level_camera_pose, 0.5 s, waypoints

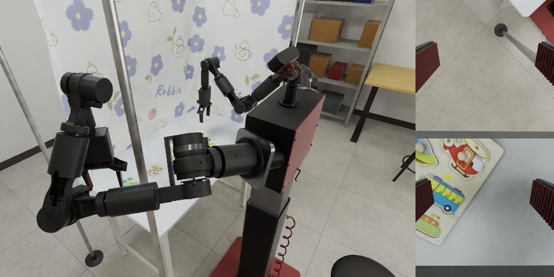R -19 819 1420, -1 100 1, 44 -1 90, 86. L -328 590 581, -1 100 3, 99 1 15, 86. Camera 931, 0 56 83, 100 0 0
R495705605499600501544499590086 L418647395499600503599501515086

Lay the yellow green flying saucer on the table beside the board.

R473715589500600500477500597086
